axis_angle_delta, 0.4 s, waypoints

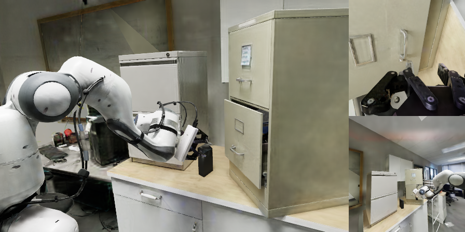R 647 -164 254, 73 -47 -49, -37 33 -87, 51. Camera -198 -579 634, 80 55 -23, 55 -83 -6

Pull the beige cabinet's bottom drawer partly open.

position: 0.7 -1.7 2.1; rotation: -0.86 -0.31 0.41 6.7; gripper: 5.2
